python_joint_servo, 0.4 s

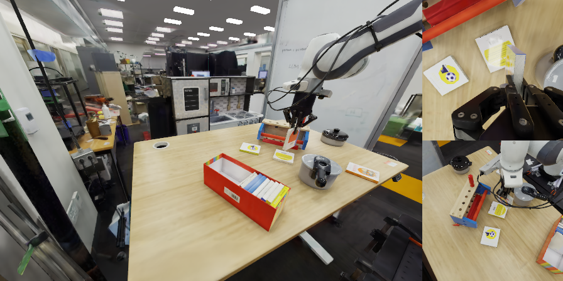R joints 4 5 -2 -119 1 126 -95, 566 27 161, 2 0 -100, -99 -10 -2, 13. Camera 241 647 406, 77 -46 -45, -50 -86 2
arm.servo_j([0.074, 0.081, -0.028, -2.084, 0.018, 2.196, -1.659])
arm.gripper.move(0.013)

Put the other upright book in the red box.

arm.servo_j([0.070, 0.101, -0.027, -2.051, 0.012, 2.165, -1.658])
arm.gripper.move(0.000)
